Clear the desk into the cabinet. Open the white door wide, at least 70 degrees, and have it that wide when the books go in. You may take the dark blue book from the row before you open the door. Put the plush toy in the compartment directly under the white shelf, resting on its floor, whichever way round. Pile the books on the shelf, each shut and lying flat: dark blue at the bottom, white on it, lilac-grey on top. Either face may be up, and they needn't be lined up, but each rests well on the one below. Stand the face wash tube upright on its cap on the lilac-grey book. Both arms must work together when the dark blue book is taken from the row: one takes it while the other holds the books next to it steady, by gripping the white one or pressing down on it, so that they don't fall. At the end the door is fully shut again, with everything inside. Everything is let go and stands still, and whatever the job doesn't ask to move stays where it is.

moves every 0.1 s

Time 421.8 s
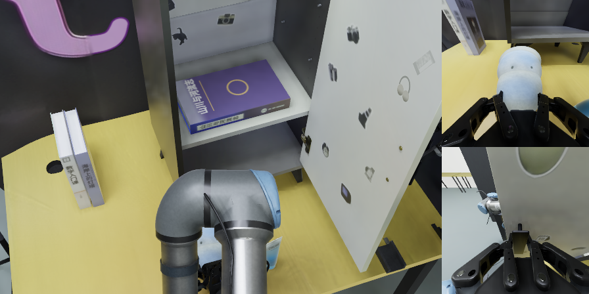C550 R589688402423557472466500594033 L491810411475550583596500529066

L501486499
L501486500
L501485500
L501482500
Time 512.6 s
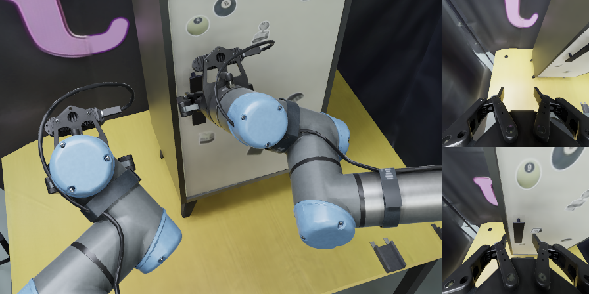C550 R490679433472557577594500534062 L442687389481582554594500534070

hold
hold
hold
hold
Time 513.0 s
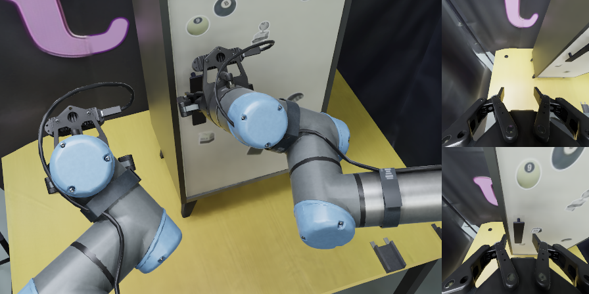C550 R490679433472557577594500534062 L442687389481582554594500534070

done
